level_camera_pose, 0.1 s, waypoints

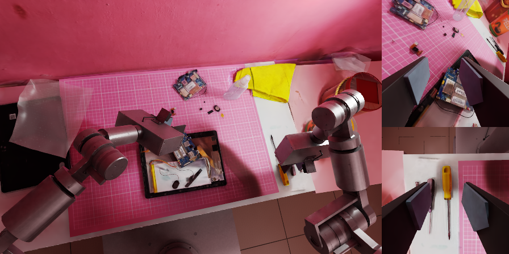R 420 681 72, 7 93 -37, -98 0 -17, 41. L 71 686 179, 65 69 31, 72 -43 -54, 41. Camera 743, 16 95 25, 99 -17 0
R605670268507593463402500483041 L518672295565569531572457446041

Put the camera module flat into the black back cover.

R605670268507593463402500482041 L517675307561565546566490426041
